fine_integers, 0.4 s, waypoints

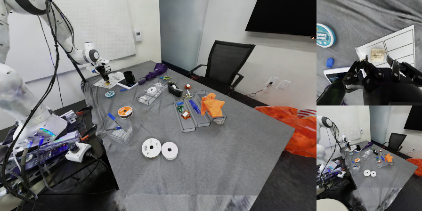R 408 423 37, 2 0 -100, -15 99 0, 72. Camera 314 -653 535, 39 62 -67, 82 -58 -6
40835,42305,3695,-2294,31106,5,7246

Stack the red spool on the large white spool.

40829,34856,6307,-2261,31277,-62,7383
